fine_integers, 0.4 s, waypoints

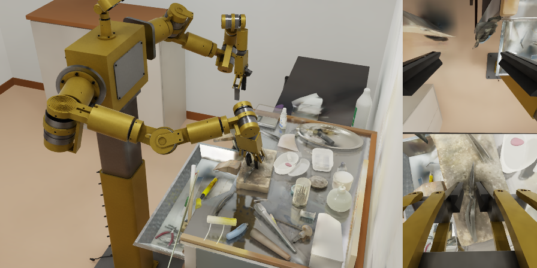R 554 -29 50, 4 43 -90, 99 -15 -3, 22. L 353 479 40, 2 -1 -100, -2 -100 1, 91. Camera 867 -1473 1190, -28 78 -56, 94 34 0
55389,-2882,4994,-21245,-18088,-4508,2161,35347,47938,3977,31333,-326,327,9095

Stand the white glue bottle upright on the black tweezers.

54995,-9018,10547,-21292,-18073,-4725,2236,38285,44108,7711,30808,-4630,1795,6867
